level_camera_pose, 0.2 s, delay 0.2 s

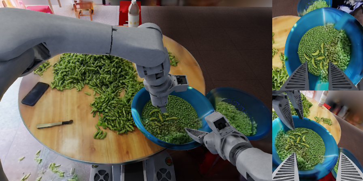R 268 594 335, -5 65 75, 85 -37 37, 119. L 129 614 432, 23 94 27, 11 25 -96, 59. Camera 825, 2 77 63, 100 -3 0
R567648334495565575585463537119 L532654358523594527511525404059

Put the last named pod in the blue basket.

L533653357523594526511524404060
